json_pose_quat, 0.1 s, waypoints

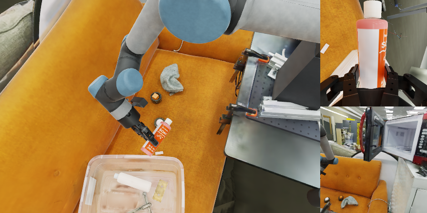R 443 330 240, -73 23 -65, -59 28 76, 43. Camera 317 577 1102, 15 -41 -90, -94 -34 0
{"arm": {"position": [0.443, 0.330, 0.240], "rotation": [0.264, 0.503, -0.756, -0.327], "gripper": 0.043}}

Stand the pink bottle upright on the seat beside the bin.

{"arm": {"position": [0.397, 0.281, 0.169], "rotation": [0.358, 0.291, -0.821, -0.336], "gripper": 0.026}}
